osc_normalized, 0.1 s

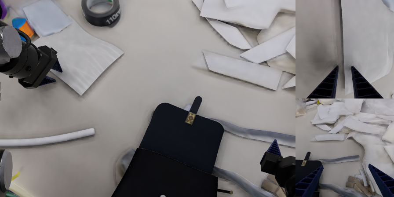R 432 -212 222, 78 14 -61, 17 -99 -2, 103. L 416 420 22, 33 -8 -94, 92 -21 34, 30. Camera 149 -8 879, 34 17 -92, 45 -89 0

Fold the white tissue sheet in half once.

[0.000, 0.000, 0.000, 0.000, 0.000, 0.000, -1.00, 0.000, 0.001, -0.003, 0.000, 0.000, 0.000, 0.43]
